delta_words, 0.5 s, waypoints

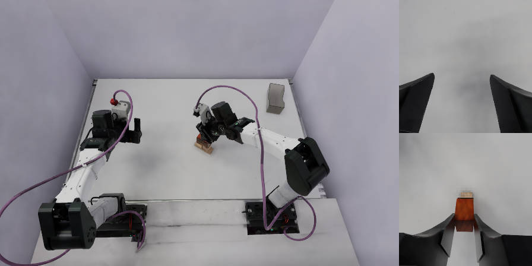R 42 817 483, -60 70 39, 54 0 84, 30. L -273 786 477, 19 61 77, 98 -5 -20, 91. Camera 940, 2 86 52, 100 -3 0

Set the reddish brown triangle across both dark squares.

R left 1 down 4 away 2 tipaway 0 close 30 L right 0 tipaway 0
